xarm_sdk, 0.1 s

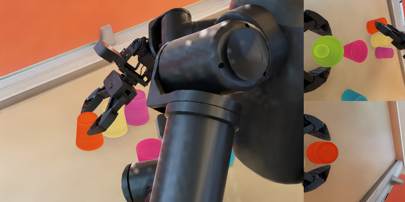R 544 92 59, 24 68 -70, 94 -34 -1, 67. L 261 79 56, 62 -34 -70, -48 -88 0, 73. Camera -371 652 878, 62 -54 -57, -65 -76 0
right.set_servo_cartesian([544.4, 91.7, 58.9, -179.4, -45.9, 69.9])
right.set_gripper_position(619)
left.set_servo_cartesian([260.9, 79.4, 55.5, -179.8, -45.3, -29.0])
left.set_gripper_position(669)

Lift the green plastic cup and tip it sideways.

right.set_servo_cartesian([545.1, 91.3, 61.2, -179.6, -46.0, 70.0])
right.set_gripper_position(678)
left.set_servo_cartesian([261.4, 80.5, 56.6, -179.6, -45.0, -29.2])
left.set_gripper_position(292)
